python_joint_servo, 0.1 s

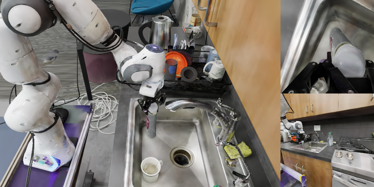R joints -6 -1 28 -146 2 145 85, 421 165 52, 0 -1 -100, 90 44 -1, 50. Camera 394 -527 794, -3 74 -67, 100 4 0
arm.servo_j([-0.109, -0.021, 0.489, -2.552, 0.028, 2.533, 1.480])
arm.gripper.move(0.050)

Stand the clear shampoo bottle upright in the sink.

arm.servo_j([-0.111, 0.009, 0.488, -2.542, 0.021, 2.553, 1.485])
arm.gripper.move(0.009)
